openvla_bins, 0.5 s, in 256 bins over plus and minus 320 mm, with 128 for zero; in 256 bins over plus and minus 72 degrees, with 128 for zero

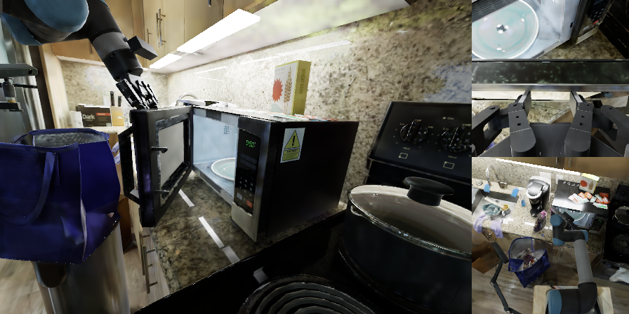R -221 -113 509, 44 86 26, 0 29 -96, 50. Camera 319, 7 -96 -28

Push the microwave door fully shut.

139 129 127 128 116 124 150
